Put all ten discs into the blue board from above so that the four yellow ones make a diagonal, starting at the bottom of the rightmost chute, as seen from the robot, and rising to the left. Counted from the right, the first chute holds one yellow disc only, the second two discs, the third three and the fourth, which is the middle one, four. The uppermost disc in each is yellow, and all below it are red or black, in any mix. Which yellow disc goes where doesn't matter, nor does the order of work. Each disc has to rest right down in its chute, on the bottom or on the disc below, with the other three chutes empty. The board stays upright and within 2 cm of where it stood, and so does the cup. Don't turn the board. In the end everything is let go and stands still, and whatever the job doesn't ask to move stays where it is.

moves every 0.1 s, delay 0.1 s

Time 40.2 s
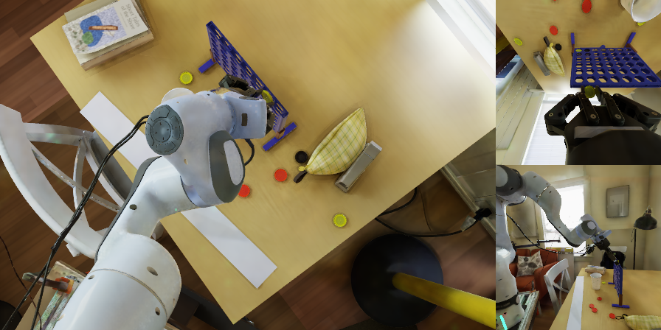C583 R505751309545583533440501580031e442646191

R504500514
R504501512
R503501509
R501501506
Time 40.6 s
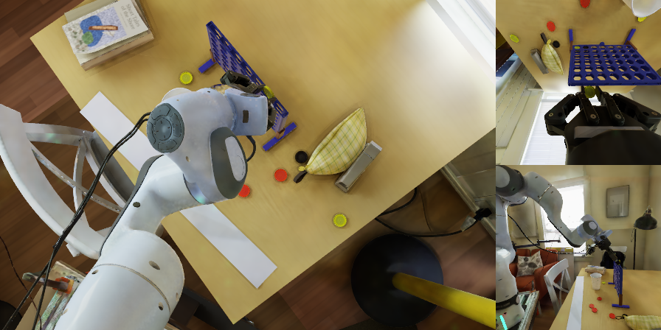C583 R506751312546582535439500579031e443646192

R500500503
R499499500
R499498498
R499498498
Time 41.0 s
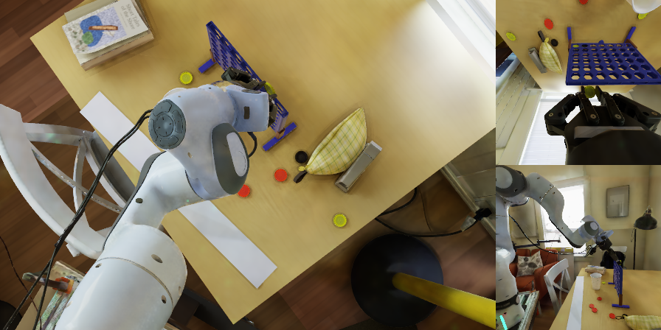C583 R507752314546582535439500579031e443647194

R499499497
R499499497
R499499497
R499499497
R499499497
R499499497
R498500497
R497501497
R498503497
R498503497
R499504498
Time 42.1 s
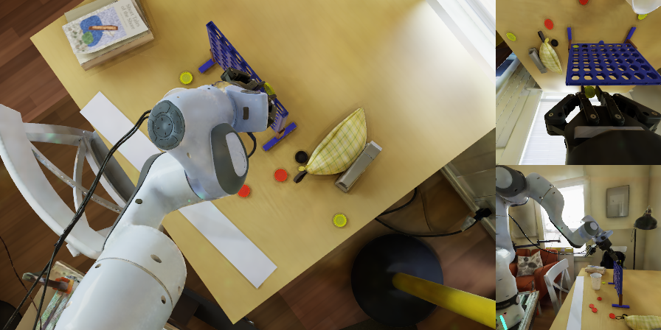C583 R506752313546581535439500579031e443647193

R499505499
R499507499
R500508500
R500507501
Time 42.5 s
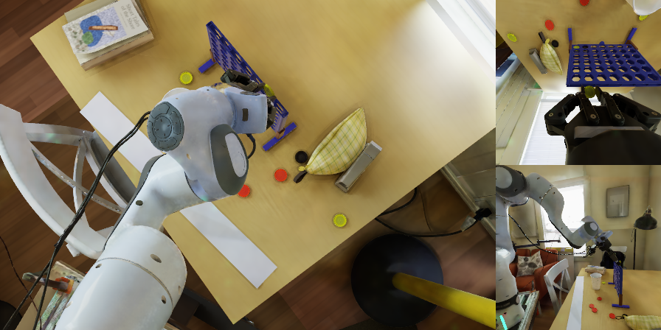C583 R506753313546581535439501579031e443647193

R500506502
R500505502
R500505503
R500505503
R500505503
R500505502
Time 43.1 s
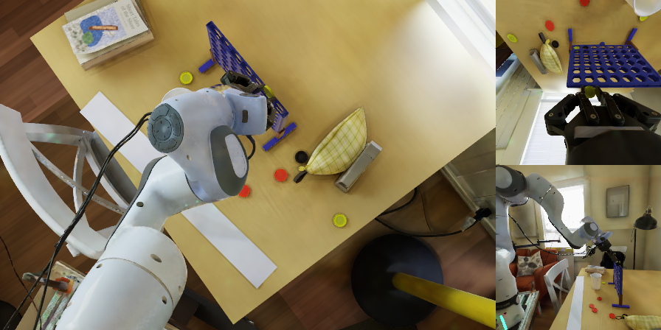C583 R506753312546581535439501579031e443647193

R500504502
R500504502
R500504502
R500504501
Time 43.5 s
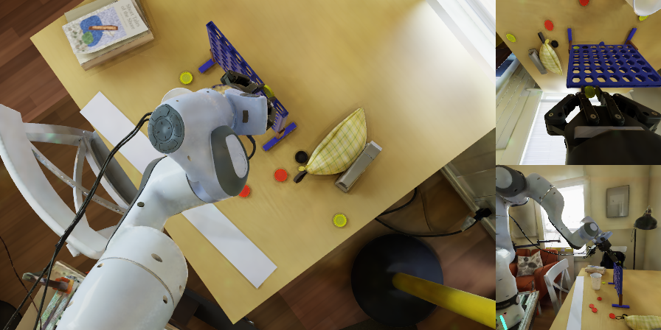C583 R506753313546581535439500579031e443647194

R500504501
R500504501
R500504501
R500502501
R501496502
R500497501
